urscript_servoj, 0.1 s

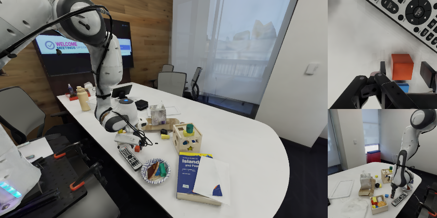R joints -10 51 7 -133 2 190 -36, 477 -5 27, 12 7 -99, -44 90 1, 55. Camera 114 -529 591, 70 57 -43, 63 -77 -1
servoj([-0.1731, 0.8899, 0.1166, -2.3150, 0.0423, 3.3248, -0.6216])
rq_move(95)

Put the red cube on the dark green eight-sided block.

servoj([-0.1691, 0.9082, 0.1143, -2.3007, 0.0420, 3.3347, -0.6229])
rq_move(93)
